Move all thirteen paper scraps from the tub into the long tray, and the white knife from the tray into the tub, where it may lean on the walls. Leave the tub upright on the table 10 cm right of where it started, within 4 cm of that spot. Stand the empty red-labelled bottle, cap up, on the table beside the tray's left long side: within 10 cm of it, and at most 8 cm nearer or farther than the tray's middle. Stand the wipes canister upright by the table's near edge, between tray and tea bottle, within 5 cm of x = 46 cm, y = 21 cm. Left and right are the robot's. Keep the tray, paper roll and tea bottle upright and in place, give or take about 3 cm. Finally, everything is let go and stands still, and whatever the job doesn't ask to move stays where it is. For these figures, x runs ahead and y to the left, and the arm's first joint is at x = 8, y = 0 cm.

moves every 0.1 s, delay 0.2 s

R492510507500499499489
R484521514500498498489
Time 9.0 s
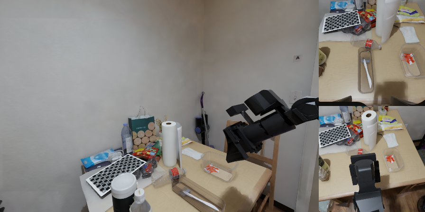C509 R562567355454566559579500561074

R480533518498498496500
R479546516496497493490
R480551516495497492488
R482552514495497491500
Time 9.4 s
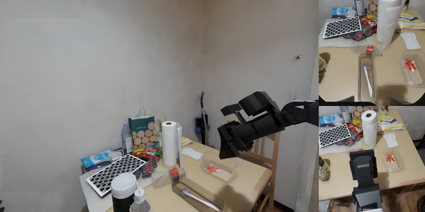C509 R555569362451562561578500563052

R483555514495498491490
R482555514495497491488
R484554512495497491500
R484554512495497490489
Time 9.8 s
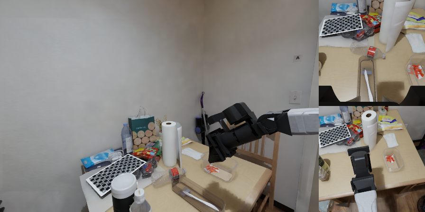C509 R547578369451564560576498565041

R482550514497497491487
R481545515498497492500
R481542516498497493493
R481540517498498493491
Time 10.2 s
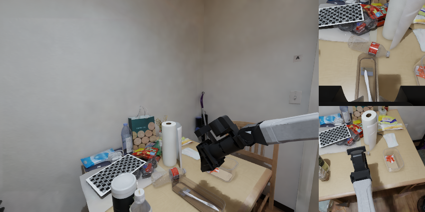C509 R541593374454569556574495567031

R483538515498498494500
R488542509497498493500
R493542504496498492500
R495540502495498492500
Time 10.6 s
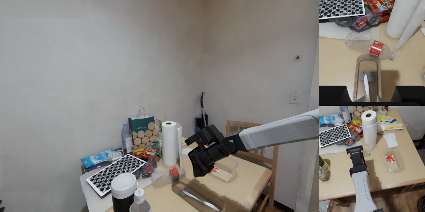C509 R535603379456571554573493568022

R497531501496499494500
R499527500497499495500
R500525498497499495500
R500525498497499495500
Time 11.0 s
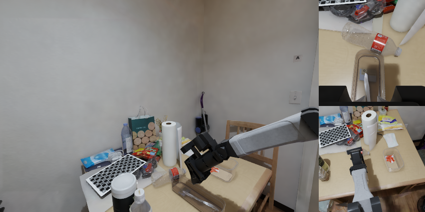C509 R534611380459575551572492569022

R501525497497499495500
R501524497497499495500
R500522497497499495500
R501523497497499495500
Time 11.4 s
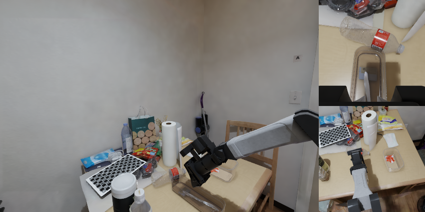C509 R534615380460577550571492570022

R501523497497499496500
R501521496497499496500
R501518496497499496500
R501516496497499496500
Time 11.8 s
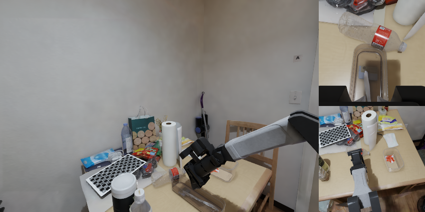C509 R534617380461578549571492570022

R501515497498499497500
R501515496498499497500
R502515496498499496500
R501513496498500497500
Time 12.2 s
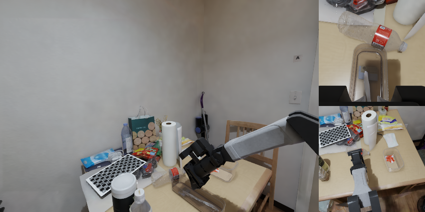C509 R534618380461578549571492570022

R501508497
R501504499
hold
R501501499
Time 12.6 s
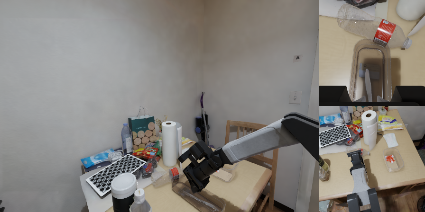C509 R534621379463580547570491570022

R501501499
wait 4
R502507497498500499500
R503514496497500498500
R503518495497500497500
R503518494497500497500
R503514494497500498500
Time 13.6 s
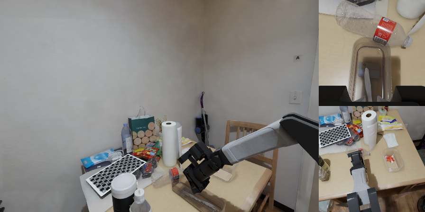C509 R535624379465581546570491570022

R502509495
R503509496498500499500
R503511495498500498500
R503513494497500498500
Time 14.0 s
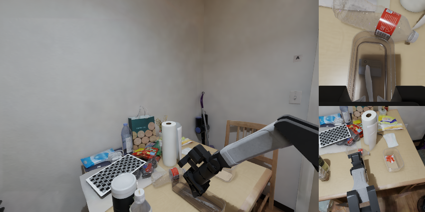C509 R535626378466583545570490571022

R504514494497500498500
R503511495
R503508495
R503508495
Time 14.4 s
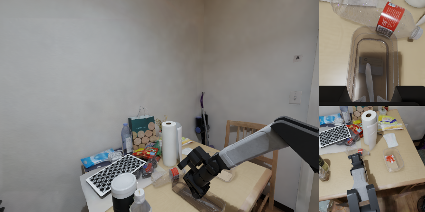C509 R535629377467584544570491571022

R503508495
R503508495
R503508495
R503508495
R503508495
R504508495
R504507495
R503507495
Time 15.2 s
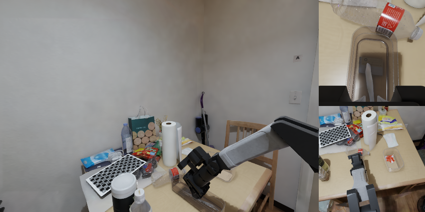C509 R535629377467583544570491571022

R503507495
R503507495
R504507495
R503507495498500499478
R503507495498500498478
R506507497498500498491
R506506498498500498492
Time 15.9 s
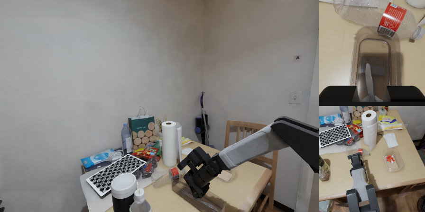C509 R534629377466583544570491571009

R505506498498500498492
R504506497
R504506497
R504506497
R503505497
R503505497
R502505497
R502505497
R502505498
R502504498
R502504497
R502504498
R502504498
R502504497
R502504498
R502504498
R500493500501500500492
R498483502502500502492
R498464501
R497446500501500501492
R498428508503500502492
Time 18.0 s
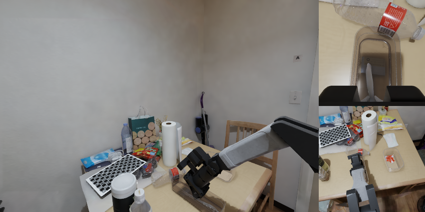C509 R536629375468585541570491571009

R488429520508500507492
R480432528514500512492
R478437529515500514492
R486423529513500512492
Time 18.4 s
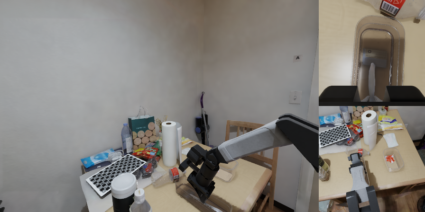C509 R541626370477592532569492572008

R486423529513500512492
R482426532516500514492
R480434529516500514492
R494442533514499512492
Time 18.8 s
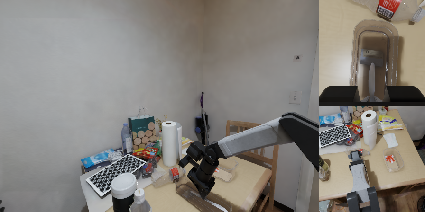C509 R542621372478592532569492572008

R506444542514499512492
R516445550514500512492
R508445544514499512492
R506446542515498512492
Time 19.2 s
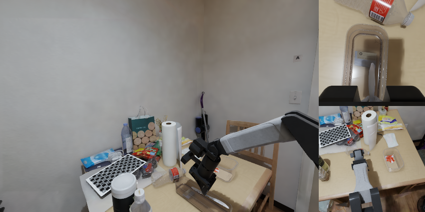C509 R549621377478592532571493570008

R507447544515497512492
R513448549515497511492
R510461548518498511492
R501475544520498511492
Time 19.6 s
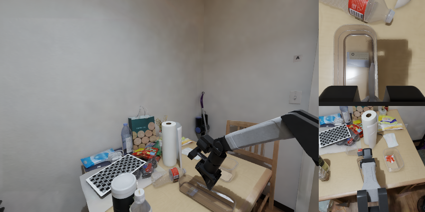C509 R555621382475592531570495571008

R493491530518497510492
R494501516513497508492
R494494515511498507492
R495490514508499505492
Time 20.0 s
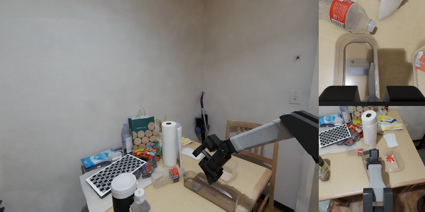C509 R557625390469585542570491570008

R496490513505499504492
R497495511503499503492
R497499510503499502492
R497501509502499502492
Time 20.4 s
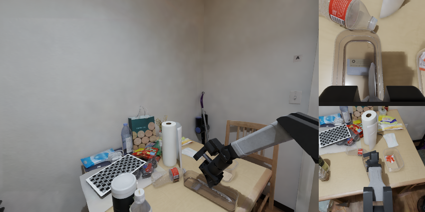C509 R556627390468584543570490571008

R497501509
R497504507
R497507507500500502492
R498510505
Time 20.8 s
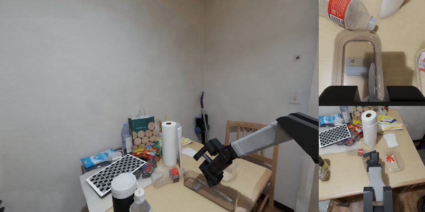C509 R557627391468584544570489571008

R498512504498500501492
R498507504
R498507504
R498507504
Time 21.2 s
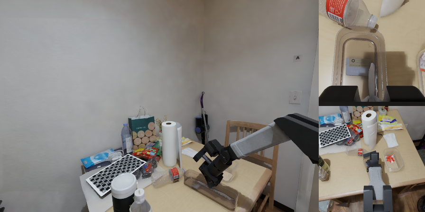C509 R557628391469584543570489571008

R498507504
R498507504
R498507504
R498507504
R498507504
R498507504
R498507504
R498507504
R498507504
R498507504
R498507504
R498507504
R498507504
R498506504499500502520
R498506504499500502520
R498503504499500502518
R497503502498500502512
R495488505502500504512
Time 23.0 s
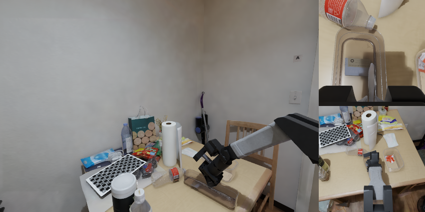C509 R557628392469584544570489571015

R493472509506500505511
R494450508506500506511
R494428508507500507510
R492429514510500508500
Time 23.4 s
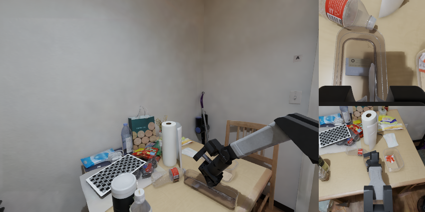C509 R557628390469586541569490572025

R486430527516501510500
R484434531517501511500
R490419535520501513500
R490421534519501513500
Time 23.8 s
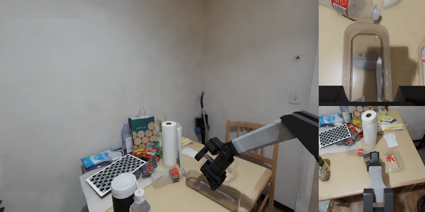C509 R559625386471589537569493572027

R490423533519501513500
R488431530518500511500
R492420531519500513500
R492422531519500512507
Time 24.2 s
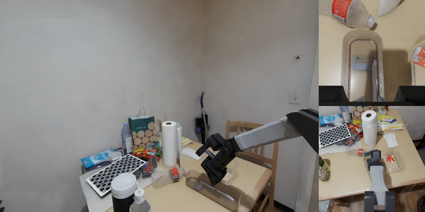C509 R560620388469587539570493571027

R492423531519500512507
R490429529518500510500
R499437537522500513500
R508440546526500516500
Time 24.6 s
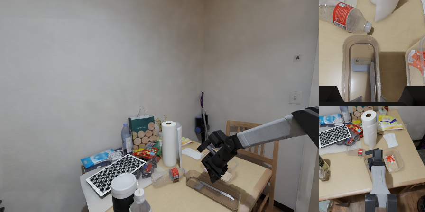C509 R560616390467585541571493571034

R516444545526500516500
R514451529519499511500
R507453524518497510500
R502450526520497510500
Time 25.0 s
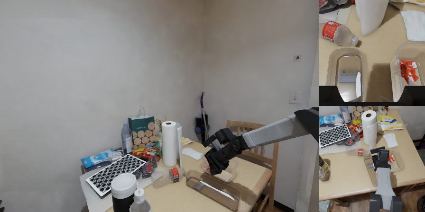C509 R566615400461575553574491567034

R503450526519497510500
R506451525518498509500
R504451524517498508500
R502452522516498507500
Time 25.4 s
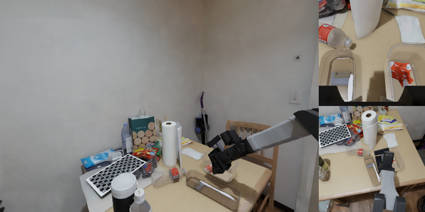C509 R568615404456568558574491567034

R502453521516498506500
R502455521516499506500
R503456521515499506500
R503457519514499506500
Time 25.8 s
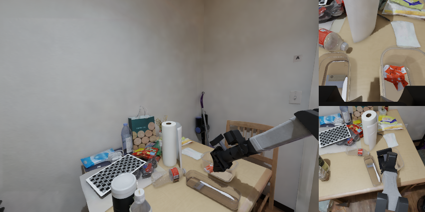C509 R570614406453564561574491567034

R502457518514499505500
R500458516513499504500
R499459515512499503500
R499458515512500503500
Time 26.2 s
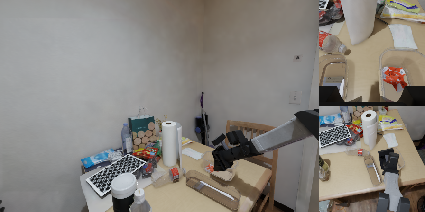C509 R571613407451562562574491567034

R499458516512500503500
R499460514511500503500
R499463512510500503500
R499469511508500502500
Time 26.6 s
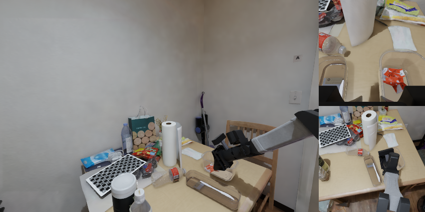C509 R571611408451560563574490567034

R498480507505500501500
R498492504
hold
hold
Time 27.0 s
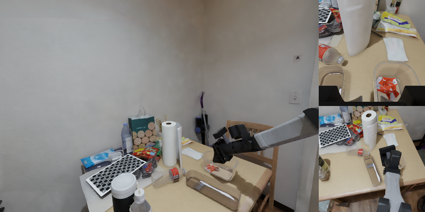C509 R570603411450554568574486566034

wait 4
R499502500
R499502500
R499502500
R500503500
R500503500
R492503491493497498500
R484503482487495495500
R477501477485493494494
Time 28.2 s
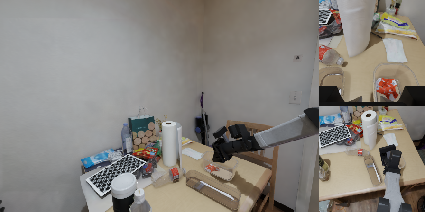C509 R571603410450556566574487566034

R471499477486492494494
R480501486491495496500
R486511490491496496500
R491523488488497495500
